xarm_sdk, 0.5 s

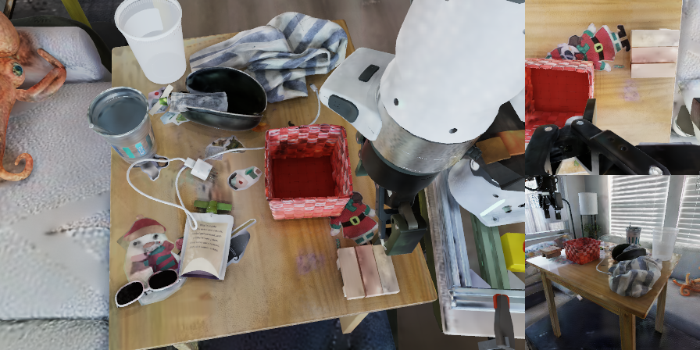R 332 214 182, 1 2 -100, -16 99 2, 88. Camera 452 415 660, 3 -45 -89, -100 -5 -1
arm.set_servo_cartesian([332.4, 213.7, 182.5, 179.1, 0.8, -170.8])
arm.set_gripper_position(850)

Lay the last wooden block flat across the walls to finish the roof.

arm.set_servo_cartesian([330.0, 209.6, 181.5, 179.9, 0.3, -170.6])
